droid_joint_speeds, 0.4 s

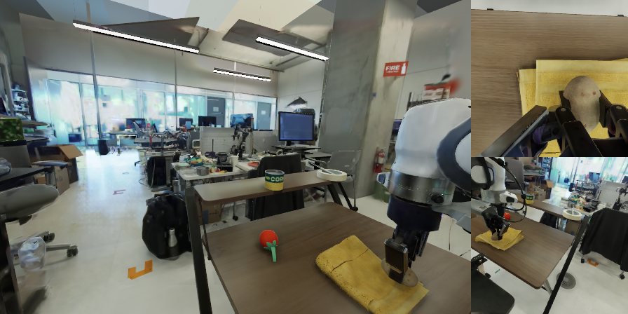R joints 1 37 1 -129 -3 165 -2, 515 22 45, -2 1 -100, -12 99 1, 31. Camera 361 478 340, 90 -39 -18, -40 -92 3

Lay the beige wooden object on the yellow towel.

[0.02, 0.00, -0.01, 0.00, 0.02, 0.01, -0.01, 0.31]
